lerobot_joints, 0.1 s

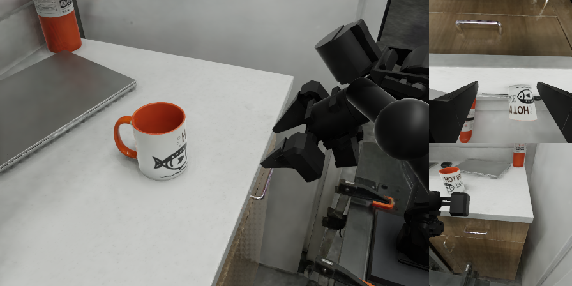R joints -9 47 35 -33 -10 171, 265 -12 221, 72 5 -69, -7 100 1, 86. Camera 172 477 644, 28 -70 -65, -93 -37 0
{"j1.pos": -9.1, "j2.pos": 47.2, "j3.pos": 35.5, "j4.pos": -32.8, "j5.pos": -9.7, "j6.pos": 171.2, "grip.pos": 100}

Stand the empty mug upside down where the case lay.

{"j1.pos": -1.9, "j2.pos": 58.5, "j3.pos": 50.1, "j4.pos": -38.0, "j5.pos": -5.6, "j6.pos": 174.5, "grip.pos": 100}
